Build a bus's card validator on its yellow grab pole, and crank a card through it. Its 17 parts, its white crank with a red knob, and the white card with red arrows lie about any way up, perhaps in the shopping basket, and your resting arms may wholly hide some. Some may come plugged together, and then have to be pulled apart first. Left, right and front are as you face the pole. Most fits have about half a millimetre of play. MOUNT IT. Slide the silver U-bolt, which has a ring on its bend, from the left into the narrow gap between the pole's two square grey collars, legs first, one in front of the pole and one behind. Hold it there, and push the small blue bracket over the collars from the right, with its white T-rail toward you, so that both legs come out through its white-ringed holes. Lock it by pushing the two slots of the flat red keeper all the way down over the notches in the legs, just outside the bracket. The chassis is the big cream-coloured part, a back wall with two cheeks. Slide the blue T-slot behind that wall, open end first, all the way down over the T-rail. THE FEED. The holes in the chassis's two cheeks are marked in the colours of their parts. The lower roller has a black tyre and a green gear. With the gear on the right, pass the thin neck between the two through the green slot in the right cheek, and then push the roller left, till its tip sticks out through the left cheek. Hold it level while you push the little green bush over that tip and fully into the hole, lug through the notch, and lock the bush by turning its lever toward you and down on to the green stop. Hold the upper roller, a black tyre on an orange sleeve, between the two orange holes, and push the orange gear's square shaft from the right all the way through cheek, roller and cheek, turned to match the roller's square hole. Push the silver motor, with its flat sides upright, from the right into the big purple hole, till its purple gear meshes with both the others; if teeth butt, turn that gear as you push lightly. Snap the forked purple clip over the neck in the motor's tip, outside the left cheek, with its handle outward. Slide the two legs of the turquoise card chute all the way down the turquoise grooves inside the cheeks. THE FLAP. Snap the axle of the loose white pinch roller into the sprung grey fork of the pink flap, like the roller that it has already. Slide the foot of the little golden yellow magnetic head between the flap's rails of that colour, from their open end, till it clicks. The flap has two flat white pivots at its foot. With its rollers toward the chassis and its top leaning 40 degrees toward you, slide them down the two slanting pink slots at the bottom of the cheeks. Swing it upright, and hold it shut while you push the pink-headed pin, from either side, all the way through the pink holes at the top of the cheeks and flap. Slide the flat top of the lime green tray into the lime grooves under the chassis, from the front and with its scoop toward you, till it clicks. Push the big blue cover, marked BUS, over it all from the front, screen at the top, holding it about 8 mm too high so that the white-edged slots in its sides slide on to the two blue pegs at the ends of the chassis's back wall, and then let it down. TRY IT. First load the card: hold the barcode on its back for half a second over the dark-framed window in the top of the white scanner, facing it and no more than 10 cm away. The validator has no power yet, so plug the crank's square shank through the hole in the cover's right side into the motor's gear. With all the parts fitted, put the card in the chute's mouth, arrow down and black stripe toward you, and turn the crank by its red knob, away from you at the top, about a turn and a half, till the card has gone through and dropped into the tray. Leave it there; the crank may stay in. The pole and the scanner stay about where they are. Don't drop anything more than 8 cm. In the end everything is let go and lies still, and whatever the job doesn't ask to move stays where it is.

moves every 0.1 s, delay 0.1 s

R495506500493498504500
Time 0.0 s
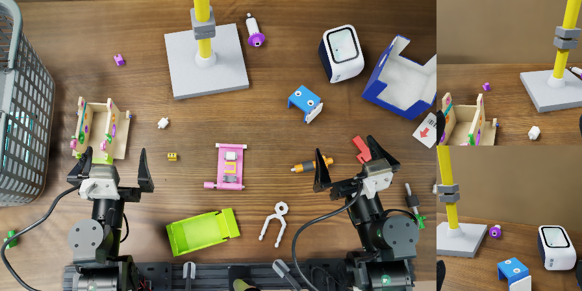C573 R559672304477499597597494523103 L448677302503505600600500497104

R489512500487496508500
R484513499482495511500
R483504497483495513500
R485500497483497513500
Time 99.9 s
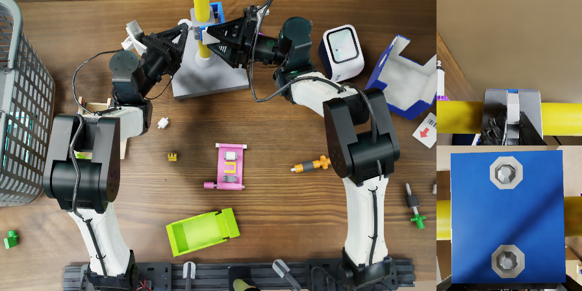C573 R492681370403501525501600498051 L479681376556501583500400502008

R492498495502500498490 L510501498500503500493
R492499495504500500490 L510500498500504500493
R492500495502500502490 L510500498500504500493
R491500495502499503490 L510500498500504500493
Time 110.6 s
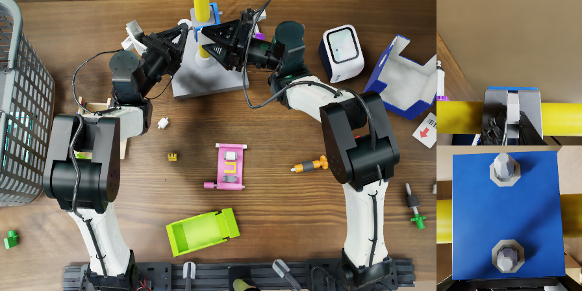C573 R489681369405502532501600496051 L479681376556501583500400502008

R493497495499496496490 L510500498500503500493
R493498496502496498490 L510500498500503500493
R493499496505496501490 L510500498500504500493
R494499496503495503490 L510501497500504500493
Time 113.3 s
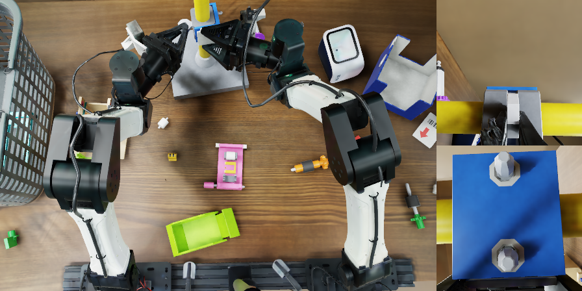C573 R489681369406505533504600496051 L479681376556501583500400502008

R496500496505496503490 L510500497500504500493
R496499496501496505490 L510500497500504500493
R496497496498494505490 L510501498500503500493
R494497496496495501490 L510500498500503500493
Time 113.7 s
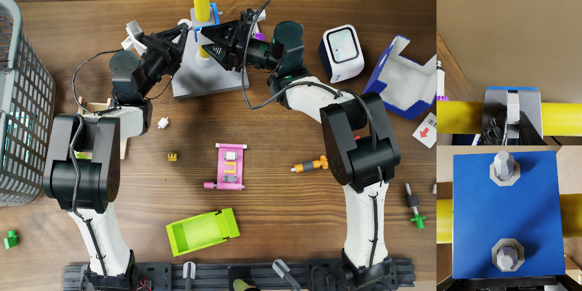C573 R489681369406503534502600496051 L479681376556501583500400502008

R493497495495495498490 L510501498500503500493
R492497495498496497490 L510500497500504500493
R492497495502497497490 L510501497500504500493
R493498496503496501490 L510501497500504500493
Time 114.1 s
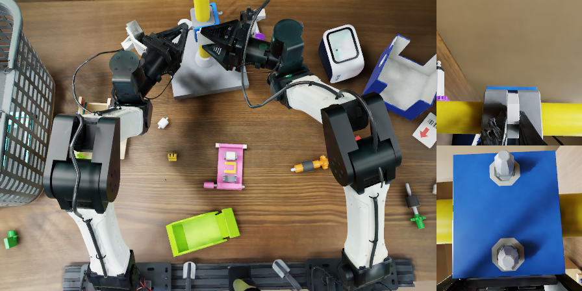C573 R489681369406506534505600496051 L479681376556501583500400502008

R494499496504495503490 L510501498500503500493
R493498495501495503490 L510501498500503500493
R492497495499494503490 L510501498500503500493
R492498495500494502490 L510501497500504500493
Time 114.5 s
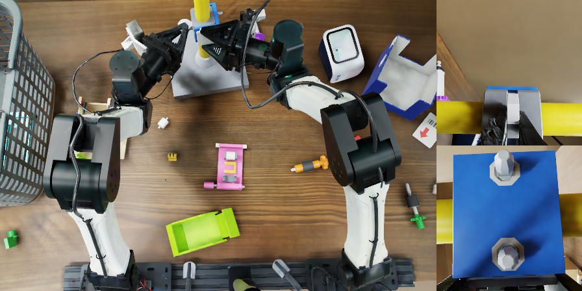C573 R489681369406505534503600496051 L479681376556501583500400502008

R492498495500494502490 L510501497500504500493
R492497495500494502490 L510501497500504500493
R492498495500494502490 L510501498500503500493
R492497495500494502490 L510501498500503500493
R492497495500494502490 L510500498500503500493
R492497495500494502490 L510501497500504500493
R492497495500494502490 L510500497500504500493
R492497495500494502490 L510500497500504500493
R492497495500494502490 L510500498500503500493
R492497495500494502490 L510501498500503500493
R492497495500494502490 L510500498500503500493
R492498495500494502490 L510500497500504500493
R496499498500497501490 L503500499500501500493
R500501501500500500490 L497500501500499500493
R500501500500500500514 L497500501500499500514
R500501500500500500514 L498500500500499500514
R500501500500500500512 L498500500500499500511
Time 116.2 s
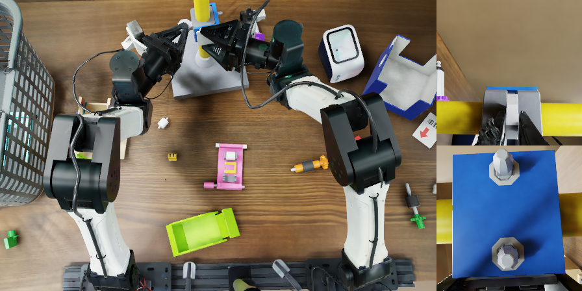C573 R485680367405504531502600493064 L480680376556501583500400501020

R511505509503503498500 L495502499
R523511519504507497500 L493502500
R522512520504507497500 L493502499
R524511514504506497500 L491502494
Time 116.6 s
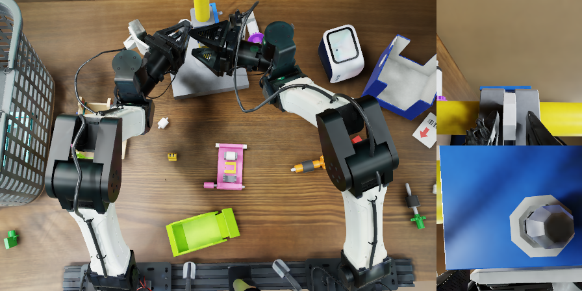C573 R485678366405503530501600494064 L481680376555501583500400501021

R520511505503503498500 L490502489
R516510499 L488502485
R514505497 L486499484
R512501496 L487494485
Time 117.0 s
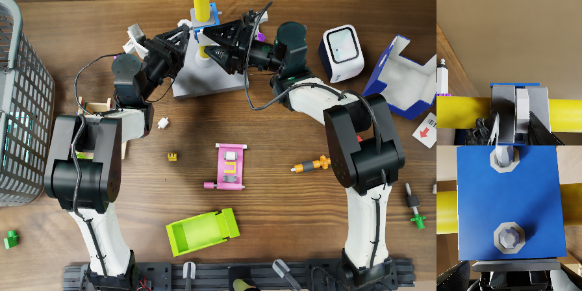C573 R491682368406505533503600494064 L479682374555502584500400502021

R510497495 L488494485
R509493495 L489494485
R509492495 L489494485
R509493495 L489494484
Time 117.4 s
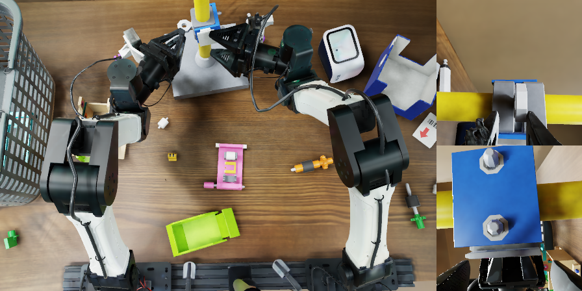C573 R494682367406505533503600494064 L477682372554502584500400502021

R507495496 L491494487
R504496497 L494490489502502500500
R502495498 L497487491503503500500
R501495498 L497487491503502500500
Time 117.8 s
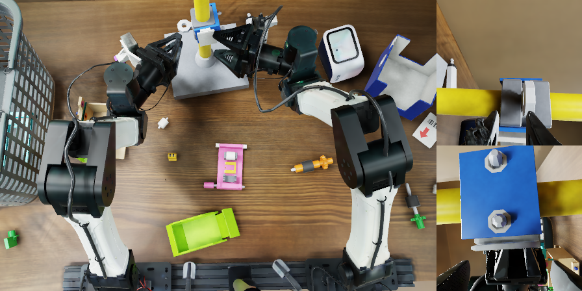C573 R495682366406505533503600494064 L476684371554504584500400504021

R501495498 L497487492503502500500
R501495499 L496487492503502500500
R501497500 L497489494503501500500
L499494496
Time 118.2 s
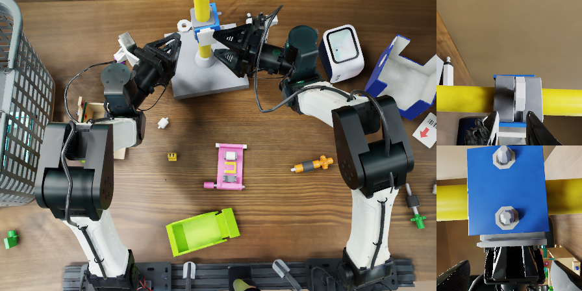C573 R496681366406504533503600496064 L475681369555501584500400502021

L501500497
hold
hold
hold
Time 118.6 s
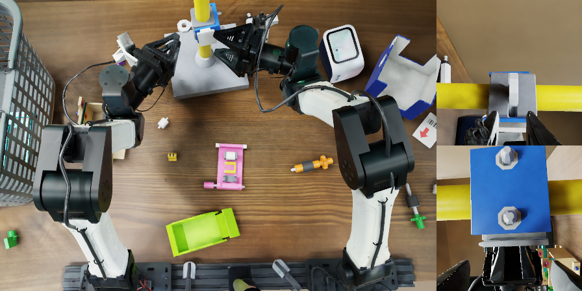C573 R496681366406504533503600496064 L475681369555502583500400502021

hold
R513500505503506495500
R525499511506511490500
R536496514510514485500
R541494517514516482500
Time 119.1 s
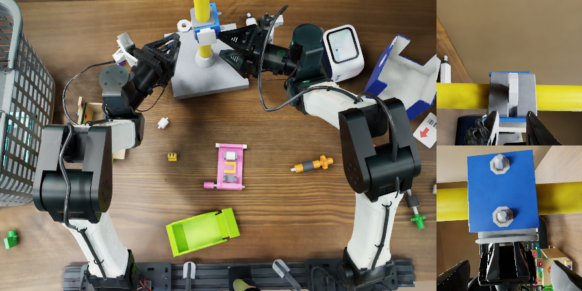C573 R502681367408511538511599496064 L475681369555502583500400502021

R541498514516515480500
R541504512515514478500
R542509509513512477500
R543511506512511476500
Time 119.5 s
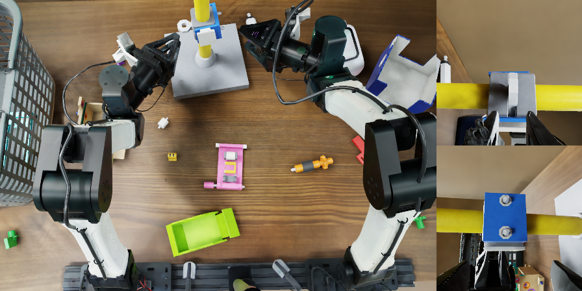C573 R515680369418524552530595504064 L475681369555501583500400502021

R544510503512510474519
R544511500511509473519
R544512497509507472510
R544514495508506472500
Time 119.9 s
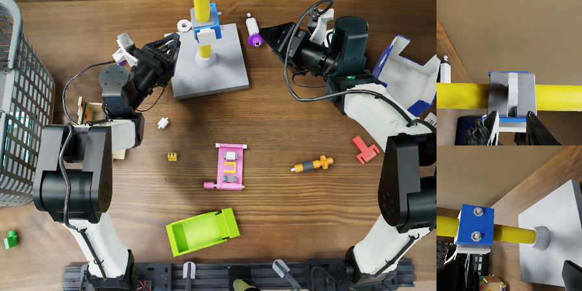C573 R529682368430538561553584508083 L475681369555501583500400502021

R544516492506504471500
R544517490505502471500
R531513494504501479500
R530514492503500479500
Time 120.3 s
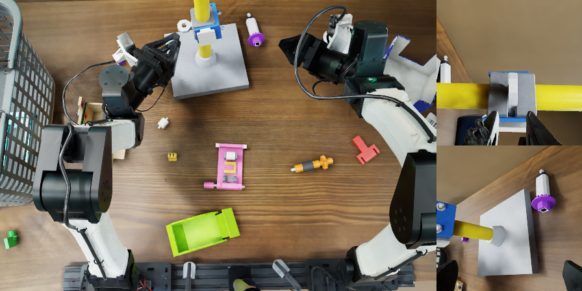C573 R543685365444552565573568509083 L475681369555501583500400502021

R532518486500499477500
R527515488499499481500
R529513488500498480500
R531516484498497479500
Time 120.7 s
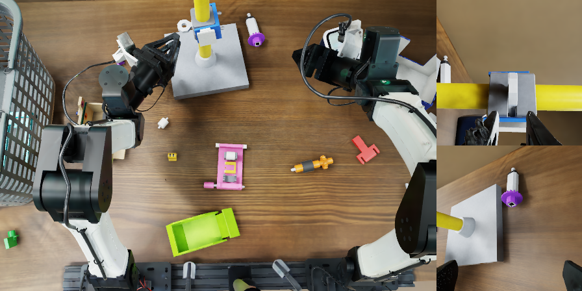C573 R550689360453562563584553510083 L475681369555501583500400502021

R526514487498498482500
R528514485498496481500
R530517480495495479500
R525515484496496483500
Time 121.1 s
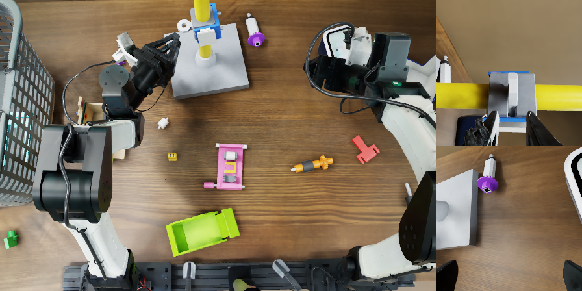C573 R559692354463572559592538512083 L475681369555501583500400502021

R527514483496494482500
R529516477493493480500
R524514482495494484500
R525513482495492483500
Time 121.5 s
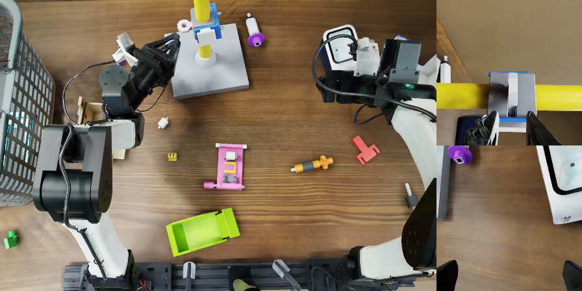C573 R567695348472580553596523516083 L475681369555501583500400502021

R527516476491491482500
R532519471488489480500
R534518472488487480500
R533515472488485481500
